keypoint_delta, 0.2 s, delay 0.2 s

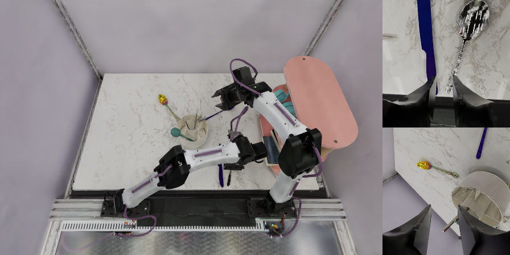R 109 747 567, -32 78 53, 39 62 -68, 39. L 161 898 316, -8 93 35, 100 9 -2, 22. Camera 956, -1 87 50, 100 1 0

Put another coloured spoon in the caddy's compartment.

R500500500498497503502503497 L410387555512491519504501501
